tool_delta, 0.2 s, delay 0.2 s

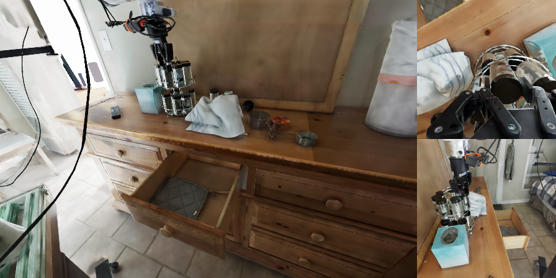R -190 119 769, 3 100 3, -66 0 75, 49. Camera 342, -4 53 85, 100 7 0

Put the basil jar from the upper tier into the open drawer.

R500500500500500500458
